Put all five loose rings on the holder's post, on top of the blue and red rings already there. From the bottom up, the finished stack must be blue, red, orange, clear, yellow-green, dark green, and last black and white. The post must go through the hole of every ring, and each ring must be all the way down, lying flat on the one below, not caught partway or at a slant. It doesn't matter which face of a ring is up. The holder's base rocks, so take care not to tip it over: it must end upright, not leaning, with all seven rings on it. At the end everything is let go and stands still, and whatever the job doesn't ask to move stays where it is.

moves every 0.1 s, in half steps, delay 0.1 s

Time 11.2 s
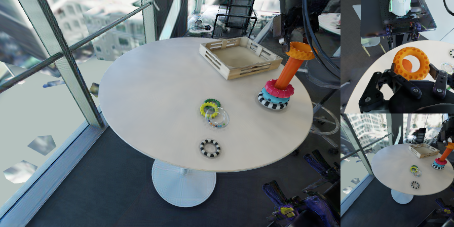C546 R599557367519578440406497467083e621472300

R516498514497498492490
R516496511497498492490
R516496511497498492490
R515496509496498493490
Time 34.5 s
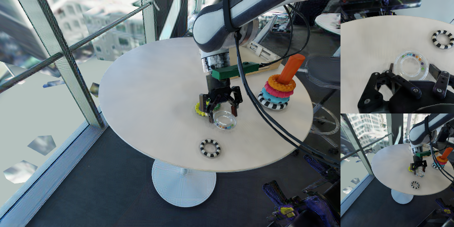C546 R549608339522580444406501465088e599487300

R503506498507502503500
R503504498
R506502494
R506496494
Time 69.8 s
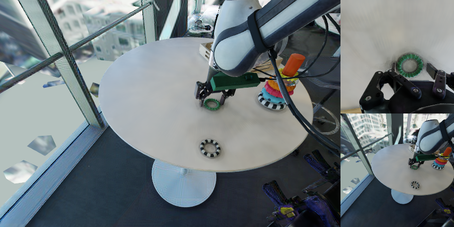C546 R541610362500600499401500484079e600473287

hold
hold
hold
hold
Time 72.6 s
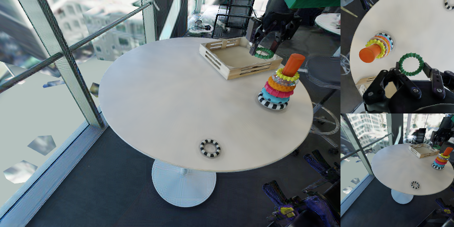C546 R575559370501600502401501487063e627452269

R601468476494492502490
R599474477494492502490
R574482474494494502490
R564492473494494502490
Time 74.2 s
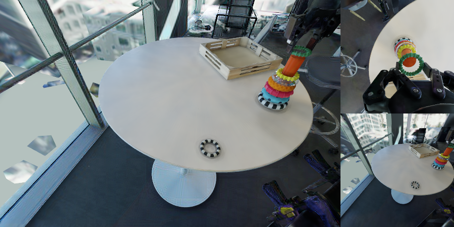C546 R601558370503600499401502486063e636450264

R509502487500494504490
R507500488500494504490
R507500488500494504490
R507500488500494504490
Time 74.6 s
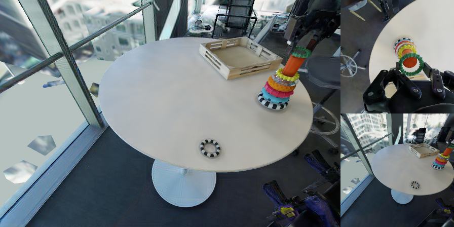C546 R601559370503600499401502486063e636449264

R507498488500494504490
R503498491
R500496493
R497498495
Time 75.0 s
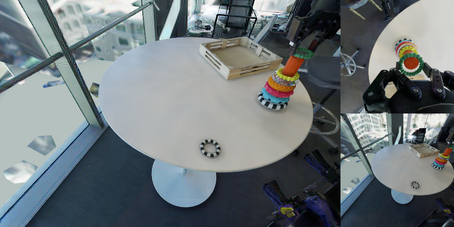C546 R602559369502600499401502483063e637449263

R496500498
R496502500
R494502502
R497502502
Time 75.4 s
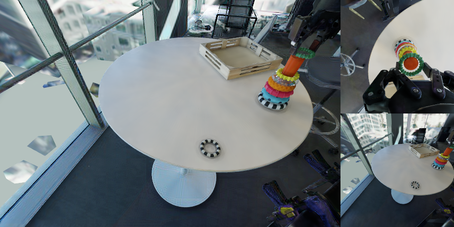C546 R602558368501600499401501483063e638449262

R497502502
R498502504
hold
hold
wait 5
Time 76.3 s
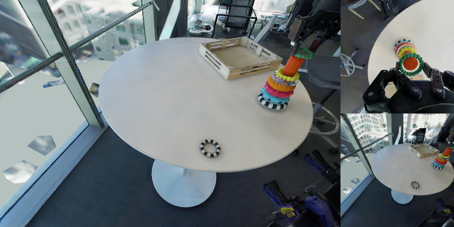C546 R602559368500600499401500483063e638449262

hold
hold
hold
hold
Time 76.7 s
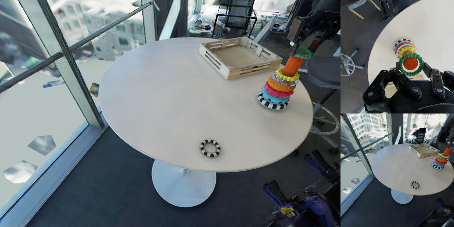C546 R602559369501600499401500483063e637449262

R498494501
R499490503
R498492501
R499496498
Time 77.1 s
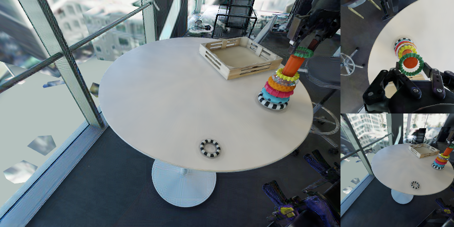C546 R602558369500600500401500483063e637449263

R501502494
R501508494
R501512494496500498490
R501516494
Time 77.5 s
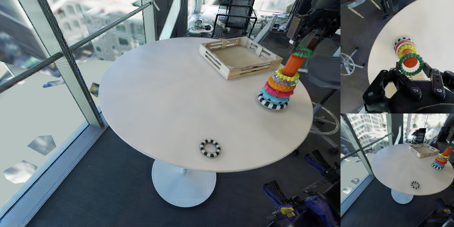C546 R602558370500600500401500483063e637449263

R501516494495500496490
R500518496
R501518497495500496490
R499516498
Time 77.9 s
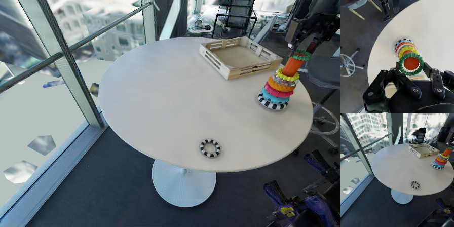C546 R602561369502600498401501483063e636450264

R498516497
R498516497
R498516497498500497490
R498516497
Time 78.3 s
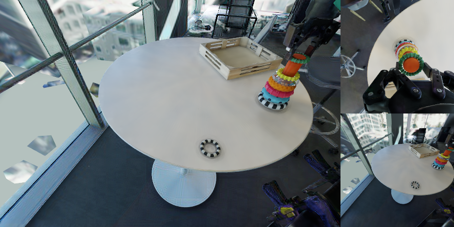C546 R602563369503600497401502483063e635450266

R497518499
R497516499501500502490
R497518499
R498518497504500502490
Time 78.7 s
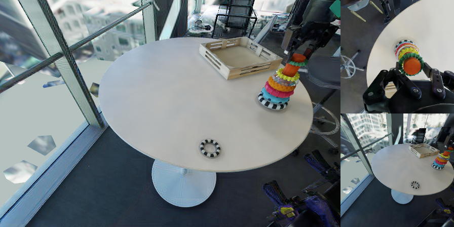C546 R602566369503600496401503483063e634451267

R501518494
R502520492505500504490
R502522492
R502520489
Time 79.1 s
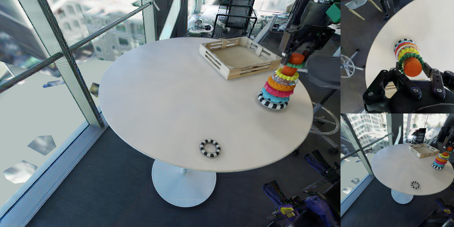C546 R601568370502600498401502483063e633451268

R503520491
R503522491
R505520492
R505522492
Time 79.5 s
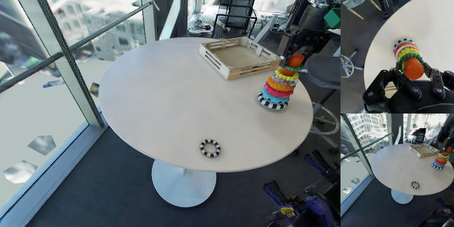C546 R601571370502600498401501483063e633451268

R505522492
R505520492
R505514492
R505510492
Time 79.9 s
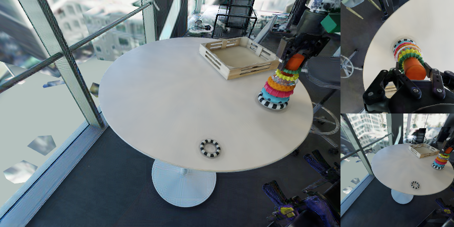C546 R601573370502600498401501483063e632451269

R505506492
R503504491
R503502491
R503502491
R503502491
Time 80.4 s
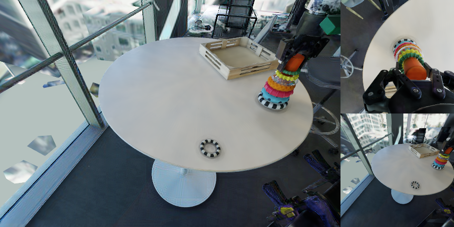C546 R601574370502600498401501483063e632452270

R505500492
R503496493
R501494494
R500492496
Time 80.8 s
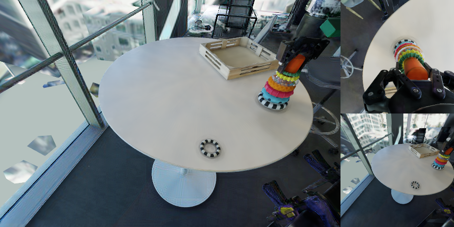C546 R602575369502600499401501483063e632451270

R498494497
hold
hold
hold
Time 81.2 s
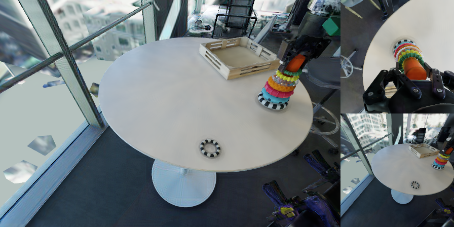C546 R602574369501600499401501483063e633451269

hold
hold
R501502502500500500514
R501500502500500500514
R501500502500500500514
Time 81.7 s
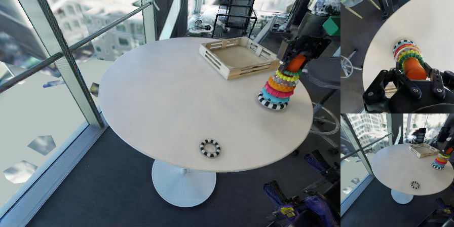C546 R602574369501600499401501483065e633451269

R501500502500500500509
R500484500
R501470497
R500464471
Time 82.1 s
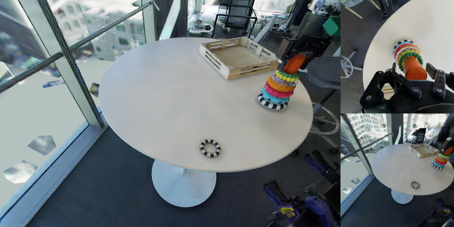C546 R602574369501600499401501483077e633451268

R500462445
R498472416
R498480397
R498488390
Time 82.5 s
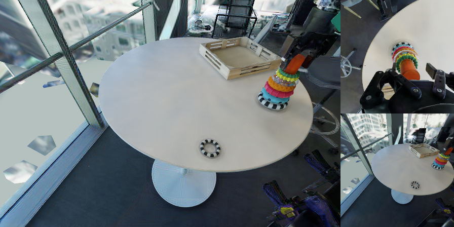C546 R600570363499600500402499482077e636449263

R491494389
R485498391
R479502394
R473506399
